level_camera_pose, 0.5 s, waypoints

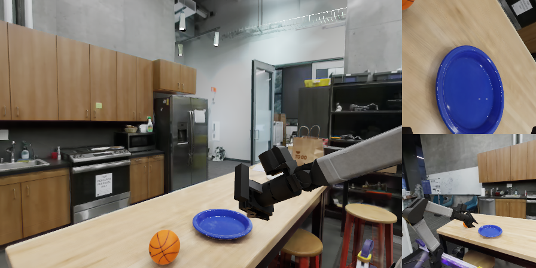R 157 273 626, -52 55 65, 13 -70 70, 35. Camera 406, 0 7 100, 100 -2 0
R539568407448555565513430570035

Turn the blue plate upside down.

R543582414448549570486414549029
